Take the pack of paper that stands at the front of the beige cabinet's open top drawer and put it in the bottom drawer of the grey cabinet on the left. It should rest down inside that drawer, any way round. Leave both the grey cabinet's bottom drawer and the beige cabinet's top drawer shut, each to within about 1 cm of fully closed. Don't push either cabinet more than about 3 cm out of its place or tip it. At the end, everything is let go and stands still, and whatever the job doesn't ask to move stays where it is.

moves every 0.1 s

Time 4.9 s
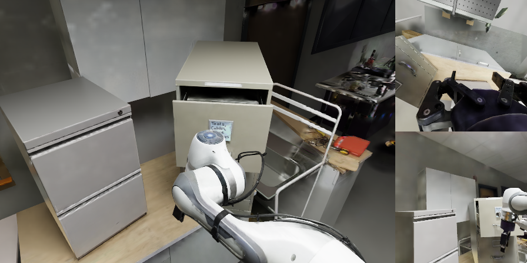C533 R491669385483598513433498426088e563618274

R486505503501497496500
R473510506502494493500
R460514509503491490500
R466512511502493491500
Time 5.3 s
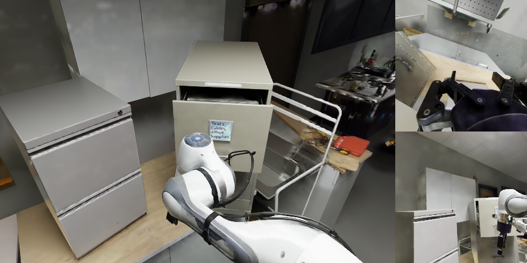C533 R486671385486598513437501423088e562616276

R464512514503493490500
R462510517504492489500
R456510519505491488500
R464507516504493491500
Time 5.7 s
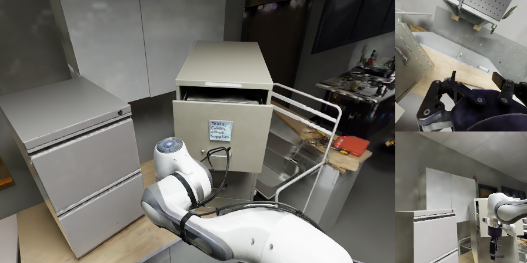C533 R474677387496599515446510417088e555609285

R462508516504493491500
R460509517505492490500
R455510518506490489500
R462507515505492491500
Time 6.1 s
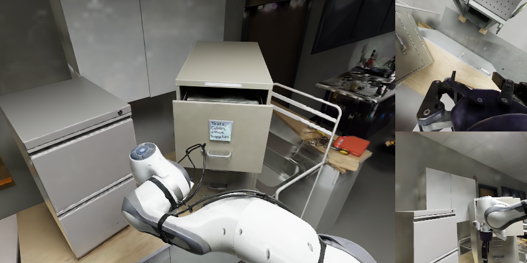C533 R464681389504598519455518413088e547605292

R460509515505492492500
R458509517506491492500
R453511517508490491500
R461508514506492493500
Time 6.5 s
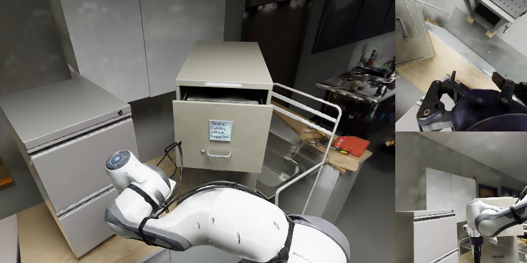C533 R454684392511596525466527410088e539602300

R458510513507492494500
R456510514508491495500
R452512514509490495500
R461509511507492496500
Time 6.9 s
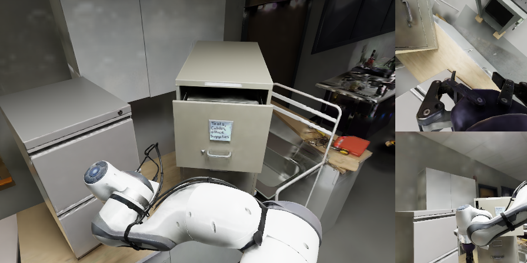C533 R443688394514594532476535409088e531600306

R459511510508492497500
R456511512509491497500
R451513511510489497500
R459511509508492498500
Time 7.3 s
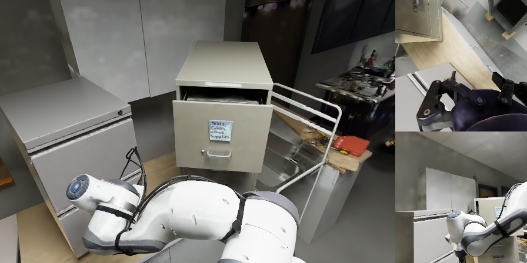C533 R433692395514590541487543411088e525600312

R457512508508492499500
R455513509509491500500
R450514509511489500500
R459512507509491501500
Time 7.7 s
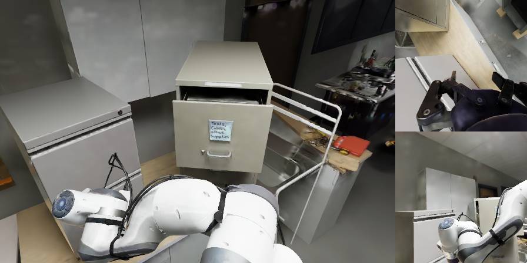C533 R422697397511586550497551414088e518601318

R457513506509491502500
R454514506510490503500
R450514506511489503500
R447517505511486503500
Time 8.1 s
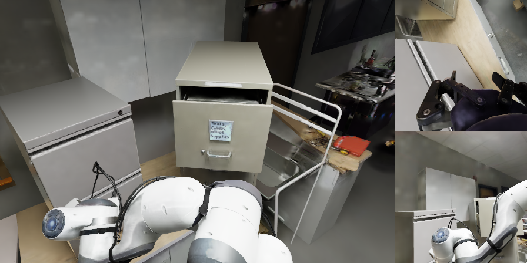C533 R413701398506581559504559419088e513602322

R445518505512484504500
R454514505509487504500
R456513504509486505500
R458510504509485505500
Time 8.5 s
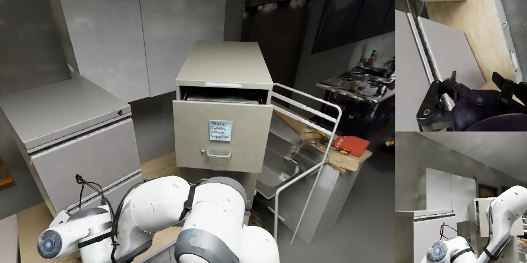C533 R401706399495574567515567427088e507604328

R465506503508487505500
R469505502508485505500
R471503502508484506500
R476502502506485505500
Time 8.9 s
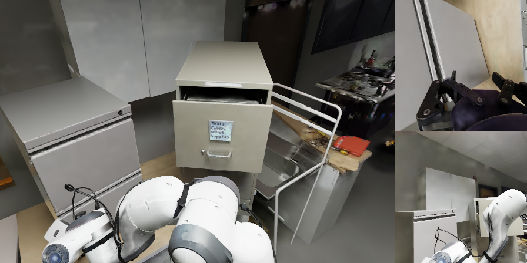C533 R392708399481567572523574437088e503606331

R481502501506483505500
R484501499506481506500
R490501498504485505500
R493501498504485505500
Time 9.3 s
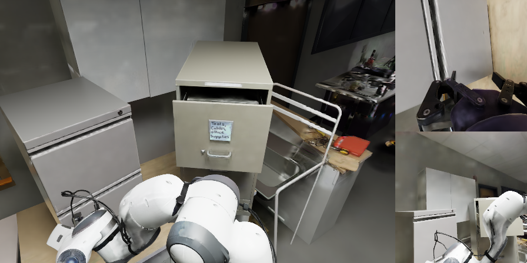C533 R386709399465560572530580448088e503607332

R492499498504483505500
R493498498503485505500
R494499499503484505500
R493499498503483506500
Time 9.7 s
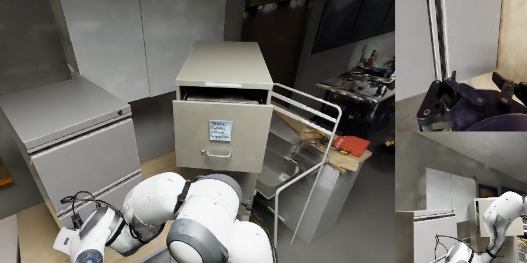C533 R383709399450554567534584457088e504607333

R494499498503485506500
R496500499501491504500
R497500499499495502500
R497499498499497501500
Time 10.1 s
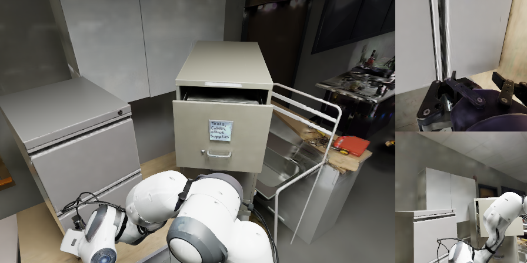C533 R383709399443551564535586463088e504607334

R497498499
R497498500
R497498501
R498498501
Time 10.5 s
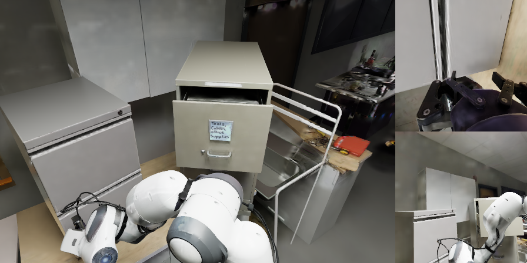C533 R382709398441551563535586463088e504607334

R499499501
hold
hold
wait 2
R491500509
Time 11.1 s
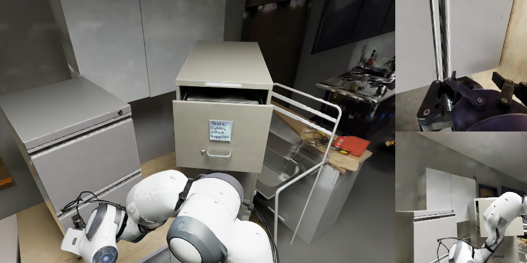C533 R382709398441551562535586463088e504607334

R483500518
R477500524
R476503527
R479505523
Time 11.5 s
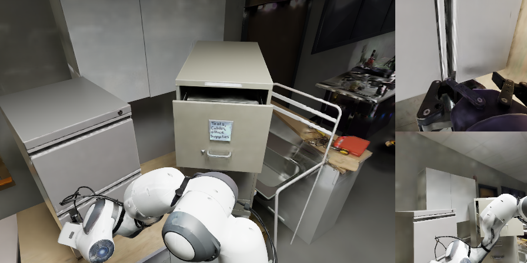C533 R377707404440550563533587463088e501609339

R482506519
R486505513
R490504509
R493503506
